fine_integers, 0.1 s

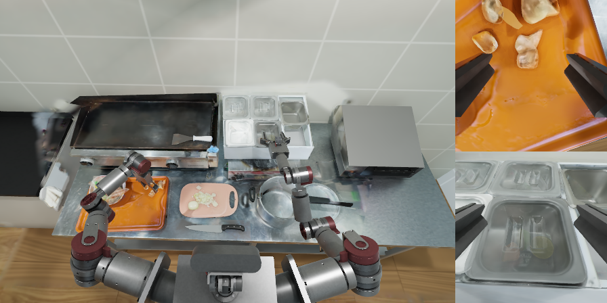R 702 -230 361, 94 6 -34, 6 -100 0, 80. L 488 454 78, 0 0 -100, -45 -89 0, 69. Camera -109 -4 1399, 55 1 -83, 3 -100 1
70161,-23037,36050,-25454,-724,-17788,8039,48849,45374,7824,30546,-7298,-18,6922

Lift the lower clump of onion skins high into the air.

70160,-23039,36055,-25468,-696,-17764,8128,48798,45450,7369,30503,-7446,-7,6239
